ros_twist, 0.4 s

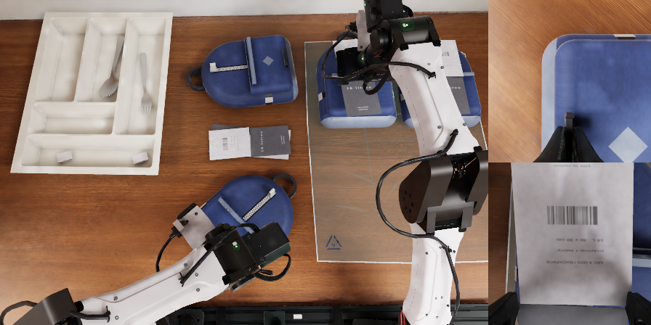R 535 -155 133, 31 4 -95, 13 -99 0, 73. L 157 143 89, 29 30 -91, 72 -70 0, 6. Camera 59 55 896, 32 3 -95, 5 -100 -2

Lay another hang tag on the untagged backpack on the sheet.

right_twist: {linear: {x: 0.012, y: -0.005, z: -0.033}, angular: {x: 0.00, y: -0.01, z: -0.03}}
right_gripper: {position: 0.068}
left_twist: {linear: {x: 0.000, y: 0.000, z: 0.000}, angular: {x: 0.00, y: 0.00, z: 0.00}}
left_gripper: {position: 0.000}
